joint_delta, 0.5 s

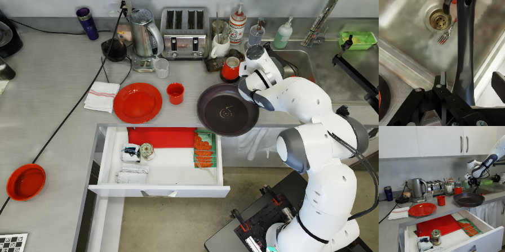R joints -17 27 -13 -101 -26 136 -97, 587 -394 292, -2 -44 -90, -100 4 1, 62. Camera 205 344 1286, 37 -27 -89, -59 -81 0

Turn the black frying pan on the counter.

R478555493499496568491500
